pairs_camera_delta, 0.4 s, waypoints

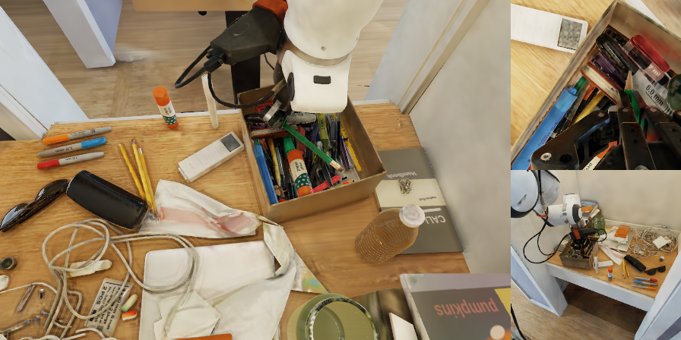R 45 -92 562, -14 33 93, 65 -68 34, 8. Camera 553, 0 -45 -89

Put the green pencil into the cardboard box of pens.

position x=+0 y=+5 z=+1 rotation rx=-0.2 ry=-0.3 rz=+0.2 grip=-7
